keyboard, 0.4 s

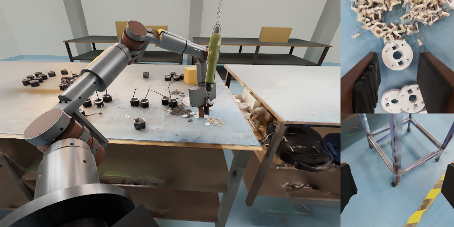R 760 778 -31, 58 64 50, 66 0 -75, 72. L 173 420 702, 14 98 -13, -77 2 -64, 30. Base. Head 49 32. Camera 437, 0 52 86, 100 0 0

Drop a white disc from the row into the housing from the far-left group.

L> a9 r10 w4 j1
